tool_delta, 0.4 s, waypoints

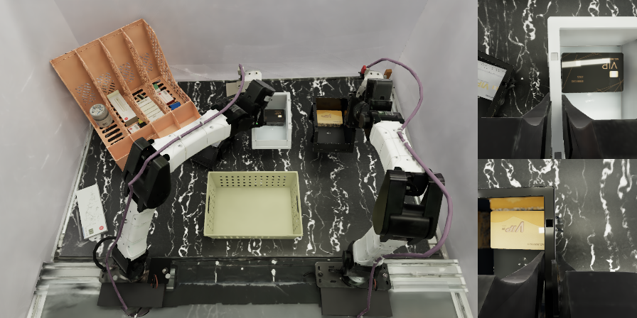R 305 815 623, -2 65 76, 99 11 -6, 8. L 16 815 634, 12 64 76, 99 -11 -6, 8. Camera 984, -3 86 51, 100 4 0

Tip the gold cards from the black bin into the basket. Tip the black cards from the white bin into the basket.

R501500500500500500492 L496498491496499509492
